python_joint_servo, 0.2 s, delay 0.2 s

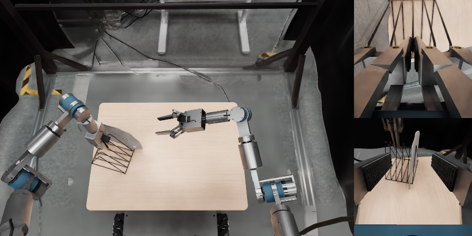R joints 148 -86 -108 -51 75 84 -68, 549 36 306, 8 86 -50, 100 -9 0, 61. L joints -139 -70 143 -77 132 -97 -114, 499 298 174, 0 1 -100, -96 29 0, 4. Camera 71 -50 1419, 42 1 -91, 0 -100 -1
right.servo_j([2.581, -1.495, -1.884, -0.885, 1.303, 1.472, -1.182])
right.gripper.move(0.061)
left.servo_j([-2.429, -1.220, 2.502, -1.337, 2.303, -1.698, -1.995])
left.gripper.move(0.004)

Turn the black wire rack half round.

right.servo_j([2.571, -1.498, -1.884, -0.883, 1.307, 1.466, -1.194])
right.gripper.move(0.062)
left.servo_j([-2.436, -1.225, 2.511, -1.336, 2.298, -1.698, -1.932])
left.gripper.move(0.000)
